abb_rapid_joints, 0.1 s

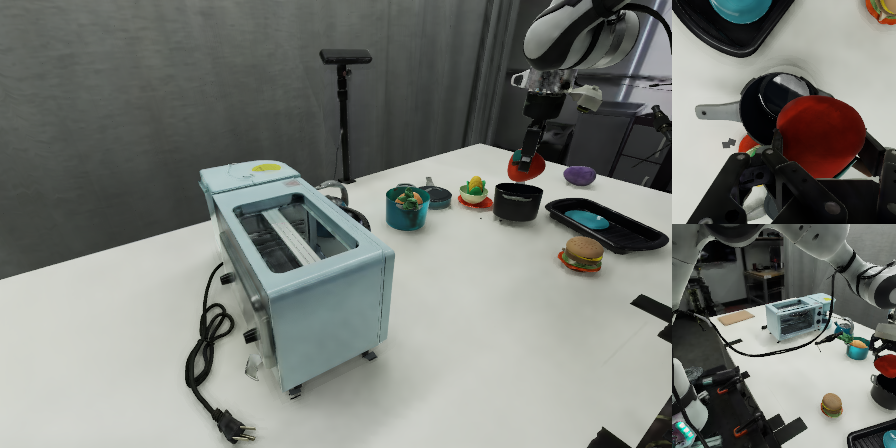R joints -17 35 -7 -92 7 127 -48, 640 -270 167, 1 1 -100, -37 93 1, 68. Camera 272 546 458, 71 -49 -50, -57 -82 -2
MoveAbsJ [-17.4,35.4,-6.9,-91.7,6.6,127.4,-48.0], vmax, fine, tool0;
g_MoveTo 67.8;

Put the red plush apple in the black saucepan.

MoveAbsJ [-19.1,43.4,-7.1,-81.1,6.6,124.1,-48.2], vmax, fine, tool0;
g_MoveTo 28.1;
